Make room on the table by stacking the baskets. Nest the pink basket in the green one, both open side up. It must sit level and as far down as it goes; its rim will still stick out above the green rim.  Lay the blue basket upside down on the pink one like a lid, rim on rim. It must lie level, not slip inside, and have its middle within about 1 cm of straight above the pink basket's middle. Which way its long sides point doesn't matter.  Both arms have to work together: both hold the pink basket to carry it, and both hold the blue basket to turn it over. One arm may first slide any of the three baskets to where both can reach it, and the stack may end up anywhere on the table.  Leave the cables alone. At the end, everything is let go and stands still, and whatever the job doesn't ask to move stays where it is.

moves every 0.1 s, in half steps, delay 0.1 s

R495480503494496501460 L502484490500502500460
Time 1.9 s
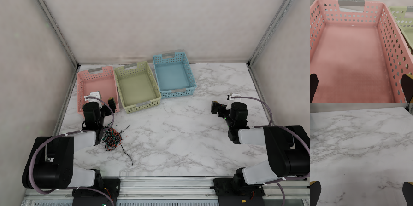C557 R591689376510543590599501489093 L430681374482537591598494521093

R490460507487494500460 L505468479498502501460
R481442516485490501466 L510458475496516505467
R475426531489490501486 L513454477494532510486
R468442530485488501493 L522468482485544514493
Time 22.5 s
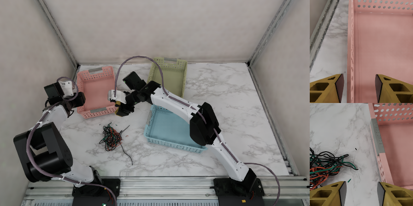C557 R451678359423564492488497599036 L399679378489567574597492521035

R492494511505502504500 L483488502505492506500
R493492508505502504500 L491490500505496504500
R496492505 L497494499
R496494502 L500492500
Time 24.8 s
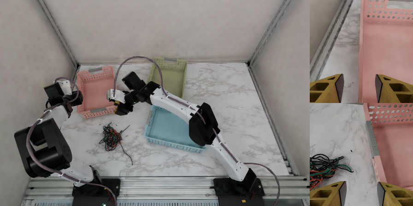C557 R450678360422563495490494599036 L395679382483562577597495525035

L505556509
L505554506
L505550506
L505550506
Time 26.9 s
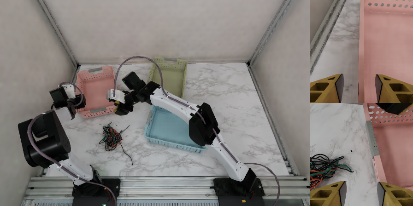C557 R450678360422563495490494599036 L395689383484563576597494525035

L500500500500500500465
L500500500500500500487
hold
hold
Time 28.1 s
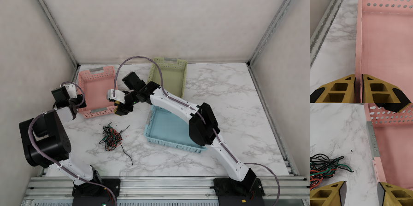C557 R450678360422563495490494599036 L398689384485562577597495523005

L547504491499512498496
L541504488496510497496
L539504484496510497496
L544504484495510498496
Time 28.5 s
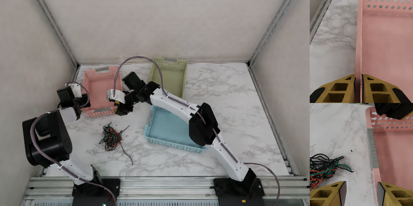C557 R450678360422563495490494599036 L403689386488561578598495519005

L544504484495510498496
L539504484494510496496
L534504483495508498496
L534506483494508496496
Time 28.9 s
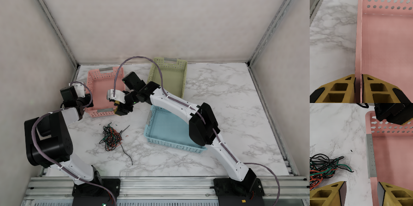C557 R450678360422563495490494599036 L407689386491561579599495515005

L534504483494508496496
L527504482494508496496
L521504480495506498496
L519504481495506498496
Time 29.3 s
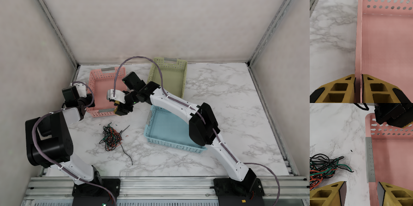C557 R450678360422563495490494599036 L409689387492561579599495514005

L519504481494506496496
L518504482494506496496
L518504482494506496496
L516504483495506498496
L513506486495504498496
L511506490495504498496
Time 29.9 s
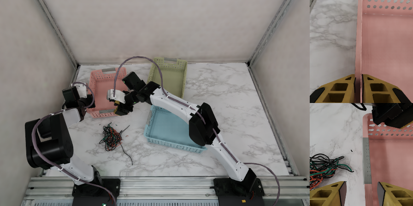C557 R450678360422563495490494599036 L410689385492561579599495513005

L508506494
L507506496
L505508497
L505508497
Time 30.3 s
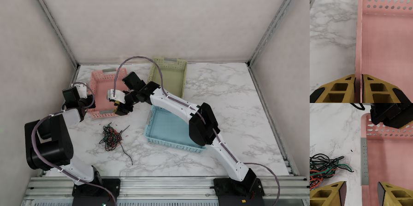C557 R450678360422563495489494599036 L411689384493562578599495513005

L505506497
L504506498
L504504498
L503504501
L502504499
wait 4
R487510500501500502500
R474520502503498505500
R466526504505498506500
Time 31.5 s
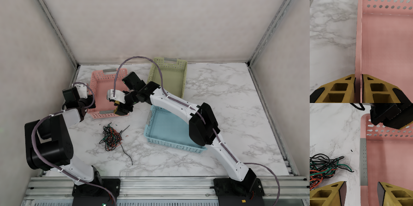C557 R449678360423563495489494599036 L411689384494562578599495512005

R468526508505500506500
R471536513503500505500
R475544517
R476548519
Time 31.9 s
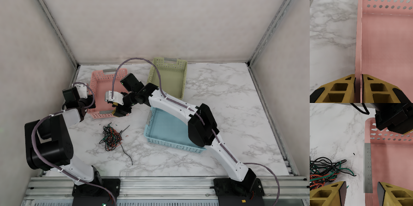C557 R447679358422562495488493599036 L411689384494562578599495512005

R478544518
R478540518503502505500
R479540515503502505500
R479548515
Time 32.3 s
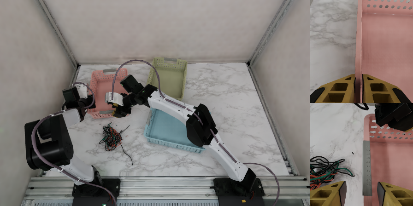C557 R446681359422562495488493599036 L411689384494562578599495512005

R481552512
R485554510
R488552508
R488550508
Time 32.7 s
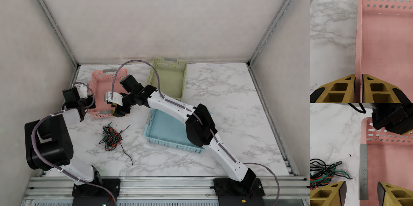C557 R446681360420560496488492599036 L411689384494562578599495512005

R488550508
R488550508
R492544506
R495526503
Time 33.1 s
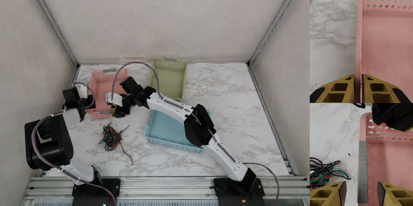C557 R445685360421561495488492599036 L411689384494562578599495512005

R495502503
R497490504
R499492503
R501494502
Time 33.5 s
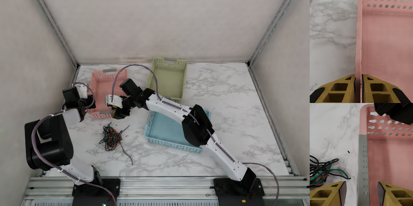C557 R444688360421561495489493599036 L411689384494562578599495512005

R501494502
R501496502
R501494502
R501496502
R501496502
R501496502
R501496502
R501496502
R501496502
R501496502
R501496502
R501496502
R501496502
R501496502
R501496502502500499464
R501496502502500499464
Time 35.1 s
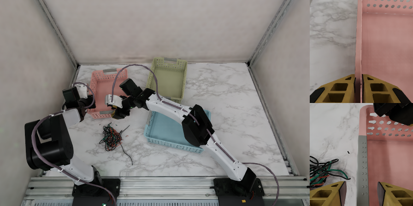C557 R444688361421561495489493599026 L411689384494562578599495512005

R500498500502500499486
R500496500502500499490
R500498500502500499490
R500498500502500499490
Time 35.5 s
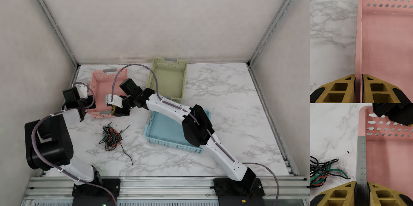C557 R444688361421561496489493599012 L412689384495562578599494511005

hold
hold
R500478500 L496478502503500501496
R500458500 L498456501
R514424506504502500490 L512420510504500500496
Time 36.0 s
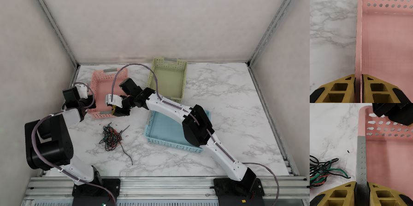C557 R445687361422562496490493599012 L412689384496563578599493511005

R524394512508502503490 L523384515508502503496
R543376523513504504490 L541360528513502504496
R556360530519506506490 L560338541521506505496
R541382524520504508490 L546358537523504506496
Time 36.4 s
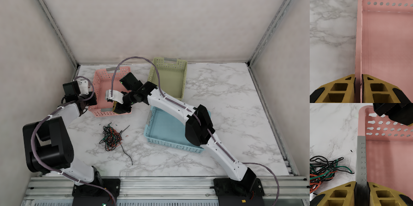C557 R449678361424565495492498600012 L417683385500568574599491509005

R540390525522502507490 L542364534525504505496
R541400526522504507490 L539374532523502506496
R550408532520504508490 L552380541523504506496
R558412533522506509490 L563382548526506507496
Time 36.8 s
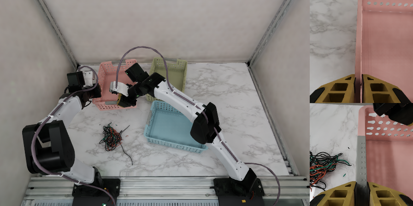C557 R456668364425566498495498600012 L425673389503567574599490505005

R561432536522506509490 L572402553525508505496
R566452540520508508490 L574424556523508506496
R545464540521506510490 L555434555523506506496
R546468541521504510490 L554436557526506507496
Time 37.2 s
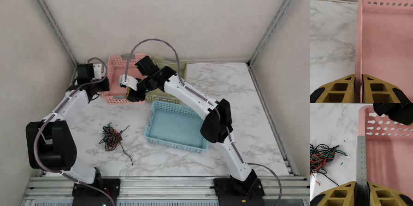C557 R467663367426567502501497600012 L438667394508567574599488500005

R548466545523506510490 L557432558526506507496
R556462548523506510490 L567426564529508508496
R561460549525508514490 L575420567530510509496
R561462548526510516490 L575418567531510511496
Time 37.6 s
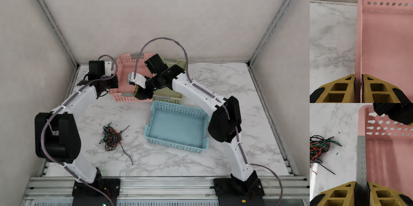C557 R476663371426567505505498600012 L448668399511567573599488496005

R557464545526510516490 L571420564529512512496
R557466545528510519490 L573416564531512516496
R556468543529510521490 L573416559532510518496
R554468540528508524490 L570416554532510518496
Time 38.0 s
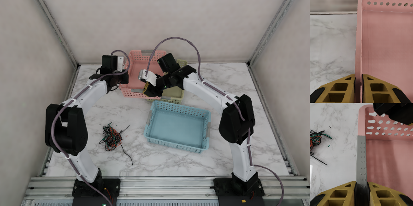C557 R487664376425565512512496599012 L461667406514566574599492488005

R535466534528506519490 L547418543530506514496
R528464533527502518490 L536418540531504511496
R527464531526500516490 L534418536530502509496
R533464530525500514490 L542420537530502509496
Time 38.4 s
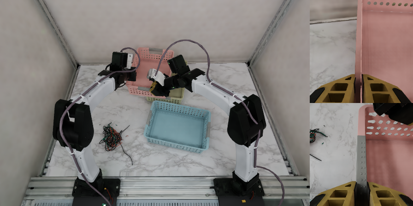C557 R494664378422560516516494599012 L469666410513565575599497485005

R535462529524502512490 L542422534529502508496
R529462526523502510490 L537424533528502506496
R524464521523502510490 L533426528527502504496
R523464522522502509490 L532428526525502505496
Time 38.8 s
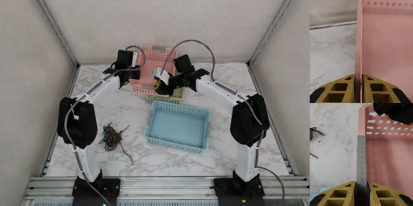C557 R498664380421558517517493598012 L473664412512564576599500485005

R522464520522500509490 L532428526525502505496
R523464522522500509490 L532428526527502504496
R522464520522500509490 L531428525526504502496
R515466517522502509490 L527430522524504503496
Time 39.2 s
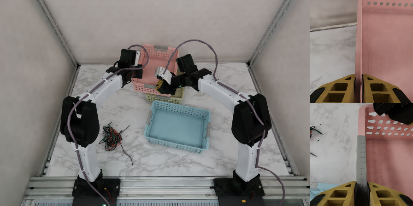C557 R501664382420557518517493598012 L475664413511564576599502485005

R513464516522502507490 L523432522524504503496
R510464515522502507490 L517430520524504503496
R506462515522502507490 L515430520526502502496
R506464515522502507490 L515430520526504502496
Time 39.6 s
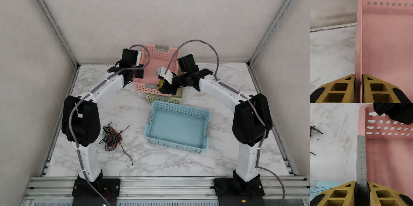C557 R502665382420557518517493598012 L477664413511564576599502484005

R507464514522502507490 L515430520523504502496
R504464516522500507490 L515432520523504502496
R501468515519500506490 L507440519522502500496
R497478511513498504490 L503456514518500500496
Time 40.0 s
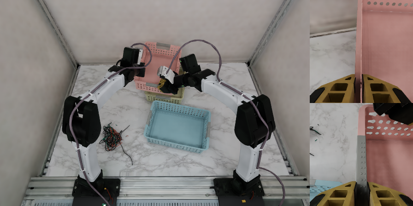C557 R503662383419555521518489598012 L478660415511561579599504483005

R494484505509498504490 L499470507511500499496
R494486501505498504490 L499476503508500498496
R494488496 L500480500
R495490496 L499484498
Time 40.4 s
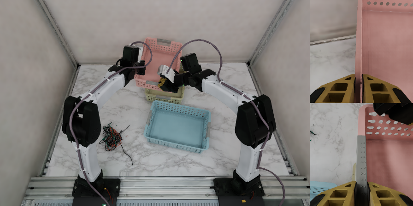C557 R503661384419554524519484597012 L479658416511557581598505483005

R495490496 L499488498
R497494495 L499492498
R498498496
R498500496
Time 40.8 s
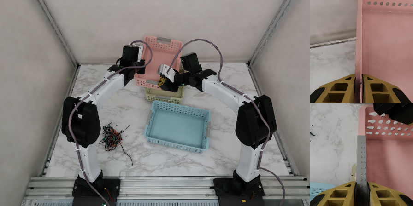C557 R503660385419553525518483597012 L479656416511556582598506483005

R498500496
R497500495
R498500496
R498500496
hold
R498500496
R498500496
R498500496
R514512497500498504490 L517506498501500502496
R531524500505498509490 L533510499505500504496
R540534495505498509490 L546518497505498506496
R546540497508498507490 L548524498507498505496
